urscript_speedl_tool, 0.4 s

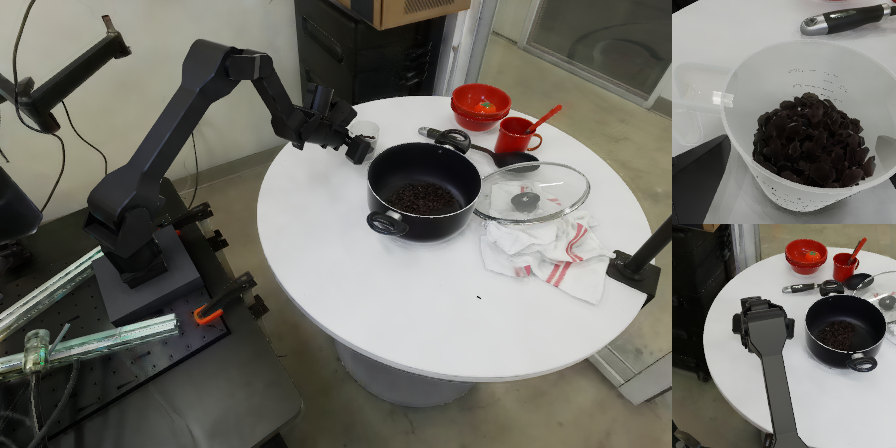R 40 599 828, 69 54 48, 58 -3 -81, 86. Camera 652, -3 74 67, 100 4 0

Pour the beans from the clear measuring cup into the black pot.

speedl(in_tool([-0.001, -0.001, 0.019, 0.00, 0.00, 0.00]), a=5)
rq_move(0)
